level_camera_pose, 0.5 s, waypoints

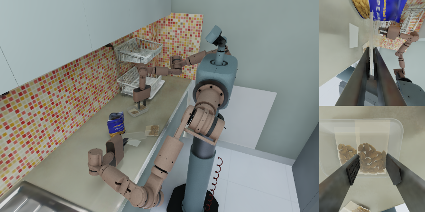R -146 900 1310, -8 99 11, 79 0 62, 47. L -202 822 837, 25 33 91, -3 -94 34, 5. Camera 951, 0 56 83, 100 0 0
R463725578492599511579500562047 L450705459525533591497406534005

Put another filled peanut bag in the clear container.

R463728578491599511578500562042 L450705459525533591497406534000
